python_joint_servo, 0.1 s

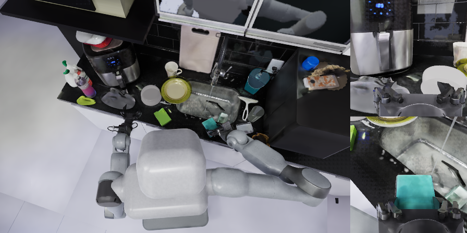R joints 28 -11 -94 131 78 -29 13, 362 -292 47, 51 24 -83, 42 -91 0, 75. L joints 75 -77 -31 -116 -9 28 4, 532 216 105, 95 -13 -27, -13 -99 0, 89. Camera -40 -47 1248, 38 -1 -92, -6 -100 -2
right.servo_j([0.497, -0.195, -1.640, 2.280, 1.365, -0.509, 0.223])
right.gripper.move(0.075)
left.servo_j([1.302, -1.344, -0.548, -2.025, -0.154, 0.489, 0.070])
left.gripper.move(0.089)

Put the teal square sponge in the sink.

right.servo_j([0.510, -0.211, -1.620, 2.291, 1.369, -0.520, 0.219])
right.gripper.move(0.035)
